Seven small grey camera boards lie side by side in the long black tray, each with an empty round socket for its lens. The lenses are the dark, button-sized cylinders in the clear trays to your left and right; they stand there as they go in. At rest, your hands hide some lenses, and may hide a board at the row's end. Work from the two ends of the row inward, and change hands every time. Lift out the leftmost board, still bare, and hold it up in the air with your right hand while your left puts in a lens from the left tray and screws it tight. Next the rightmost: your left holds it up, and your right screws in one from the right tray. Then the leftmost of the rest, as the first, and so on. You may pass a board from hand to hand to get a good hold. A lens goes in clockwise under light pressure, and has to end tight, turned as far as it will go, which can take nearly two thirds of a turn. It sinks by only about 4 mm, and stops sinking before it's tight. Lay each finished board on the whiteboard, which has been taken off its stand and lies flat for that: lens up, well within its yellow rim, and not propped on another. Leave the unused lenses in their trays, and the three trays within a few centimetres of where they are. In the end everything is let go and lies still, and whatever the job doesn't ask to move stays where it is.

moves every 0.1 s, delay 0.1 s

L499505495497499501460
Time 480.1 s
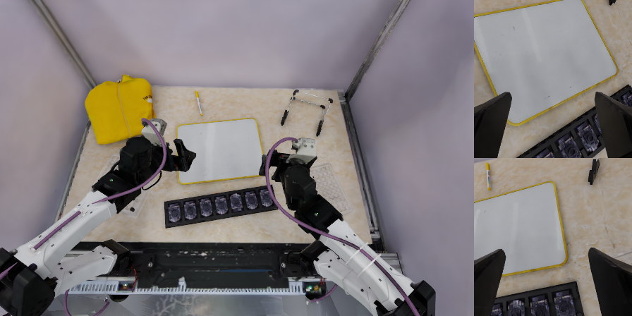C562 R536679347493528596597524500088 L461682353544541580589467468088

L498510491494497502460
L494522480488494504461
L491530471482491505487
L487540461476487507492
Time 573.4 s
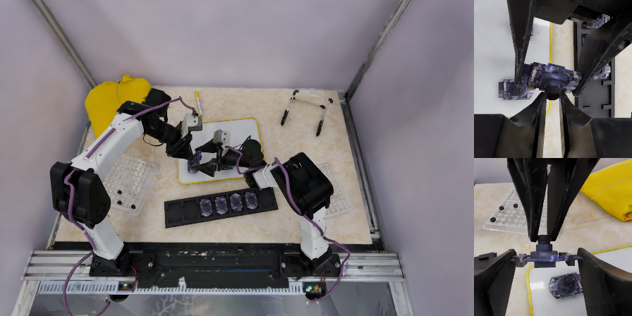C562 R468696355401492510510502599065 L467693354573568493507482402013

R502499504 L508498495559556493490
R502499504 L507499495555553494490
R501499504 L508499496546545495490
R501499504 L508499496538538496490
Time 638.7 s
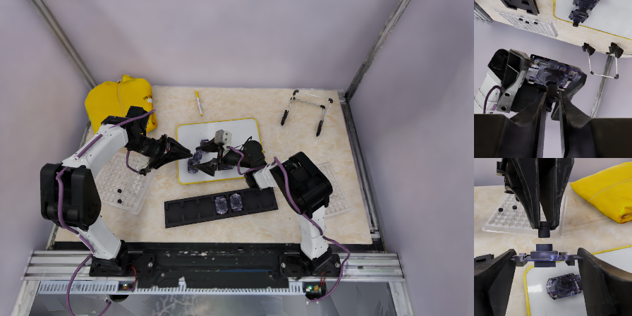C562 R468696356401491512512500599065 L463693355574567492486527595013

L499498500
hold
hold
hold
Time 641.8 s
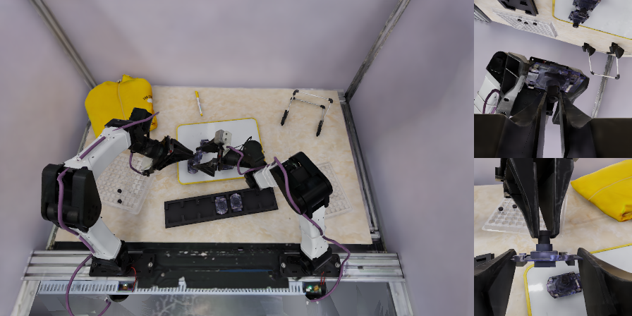C562 R468697356401491512512501599065 L466695355574567493485526596013

hold
L501500500504504499490
R500498500 L501500500509508499490
R500498500 L501500501517516498490
R500497501 L501500503525522497490
R499496501 L502498505535531496490
R498495500 L501498504542537495490
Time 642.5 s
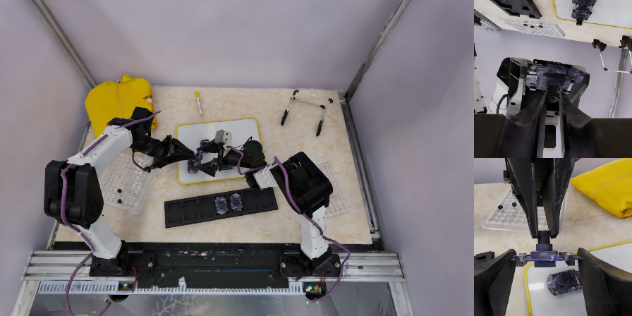C562 R469697356401492512512502599065 L466696356574567493498512599013

R497495499 L501497503549543495490
R496495498 L501497503553547494490
R496495498 L501497502556550494490
R496495498 L502497501558552494490
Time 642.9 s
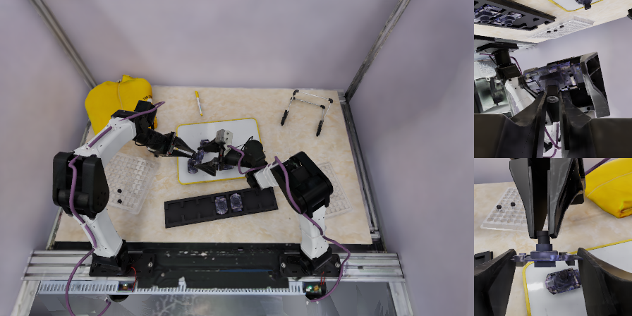C562 R469697357401492513513502599065 L467695357575566492535472589013

R496495497 L503496500560553493490
R497496498 L504496500560553493490
R497497498 L504496499560553493490
R498499499 L505497499560554493490
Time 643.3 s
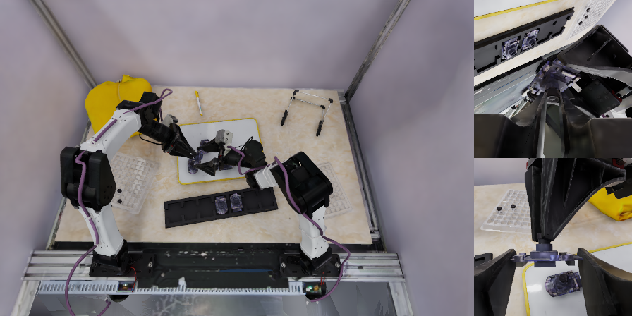C562 R469696356401491512512501599065 L468694357575566491563433538013

L505497499560554493490
L506498499560554494490
L507498499560554493490
R500499502 L507496498560555493490
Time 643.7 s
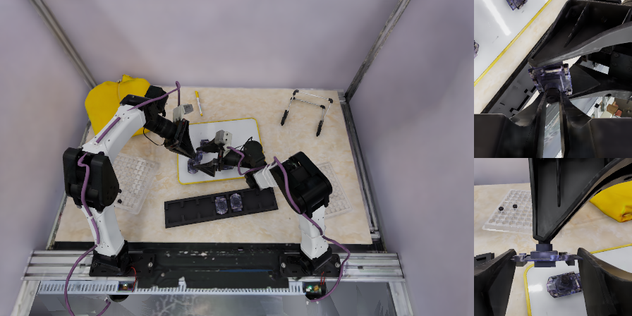C562 R468697356401491511511501599065 L468694356574566489561427469013

R500494502 L507492498562555492490
R500491503502501502490 L506489497563556492490
R500491503502501502490 L506489496564557491490
R501491503 L506490496563557490490
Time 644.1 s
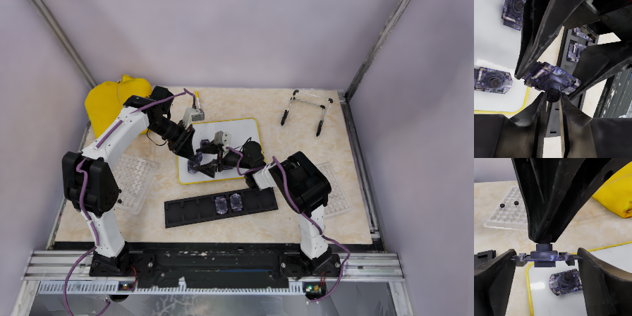C562 R468698355401492511510502599065 L468695355572569488529455415013

R502492505 L507491497563558489490
R503492506 L507491498563558489490
R503493506 L506492498560555490490
R503493505 L506493497557552491490
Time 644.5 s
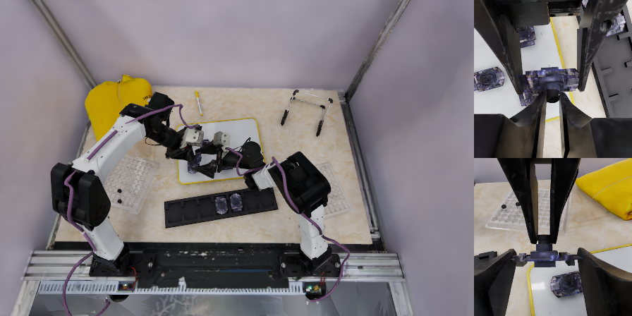C562 R467698355401492510510502599065 L468695353571570489479505402013

R503494505 L506494498547544492490
R503495504 L506494498540537494490
R503496504 L506494498527526495490
R502497502 L505495496517517496490
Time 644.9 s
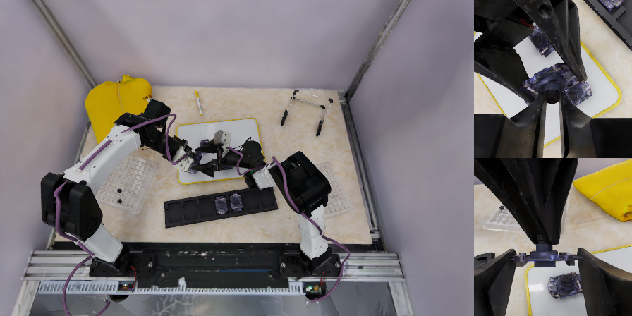C562 R468697356401491511511501599065 L468695354571570491448544427013

R501497500 L504494496510511497490
R500498498 L504495494506508497490
R500498498 L503495493504506498490
R499498498 L503496493503505498490
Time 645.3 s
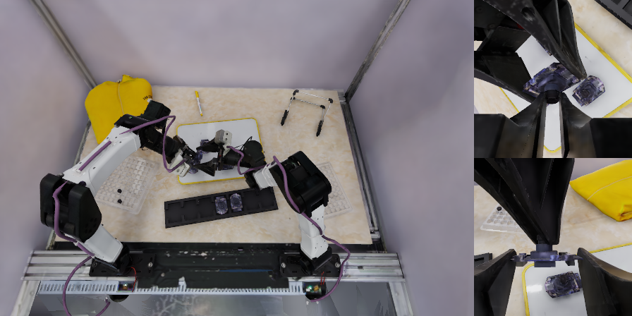C562 R468697357401491512512501599065 L468695354571570492443551436013

R499499498 L503496493502504498490
R499500498 L503498494501504498490
R499501498 L503498494500503498490
R499502498 L503499495500502498490
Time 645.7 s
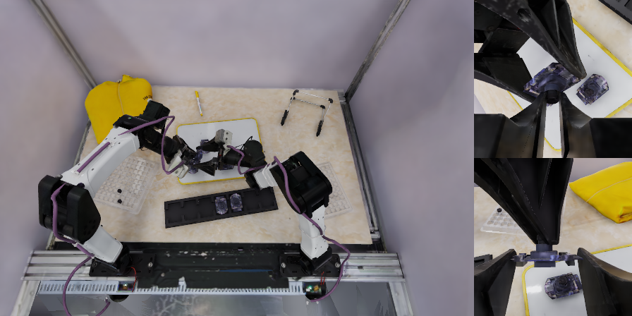C562 R468696357401490512512501599065 L468694354571570493441553439013

R499502498 L503499495
R499502498 L503499494
R499502498 L503499495
R499502498 L503499495
